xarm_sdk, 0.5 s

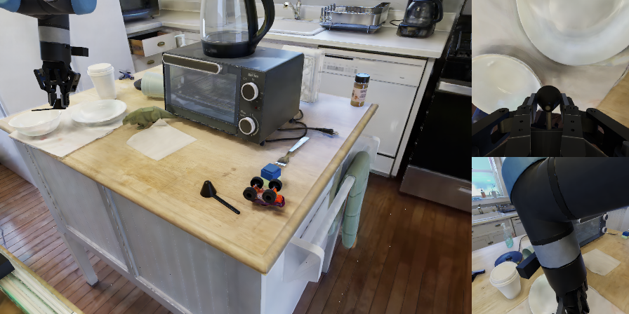R 416 312 96, -34 -9 -94, 34 -94 -3, 29. Camera 2 -557 419, 70 45 -55, 53 -85 -2
arm.set_servo_cartesian([416.3, 312.3, 96.3, -177.9, 20.2, 20.7])
arm.set_gripper_position(288)

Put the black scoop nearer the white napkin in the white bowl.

arm.set_servo_cartesian([384.9, 363.9, 97.9, -180.2, 24.0, 20.4])
arm.set_gripper_position(0)
